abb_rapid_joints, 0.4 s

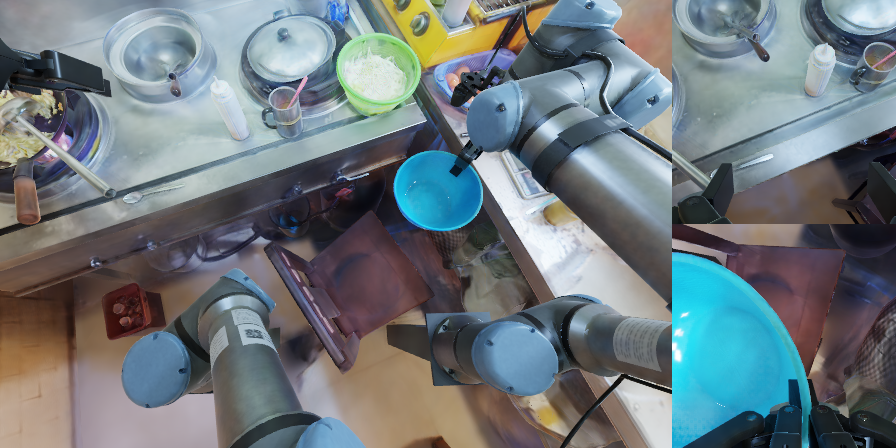R joints -74 -82 -116 -81 104 -32, 377 -272 211, -21 18 -96, 69 -67 -28, 4. L joints -46 -53 -110 -84 70 41, 380 357 446, 51 0 -86, -3 -100 -2, 88. Camera 68 12 765, 32 -2 -95, -3 -100 2
T_ROB_R: MoveAbsJ [-74.2,-81.9,-116.0,-80.8,104.0,-32.1], vmax, fine, tool0;
T_ROB_R: g_MoveTo 3.9;
T_ROB_L: MoveAbsJ [-46.3,-53.5,-109.6,-83.7,69.6,40.6], vmax, fine, tool0;
T_ROB_L: g_MoveTo 87.6;

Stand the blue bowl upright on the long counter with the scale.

T_ROB_R: MoveAbsJ [-78.9,-69.1,-111.5,-97.7,104.0,-31.6], vmax, fine, tool0;
T_ROB_R: g_MoveTo 0.0;
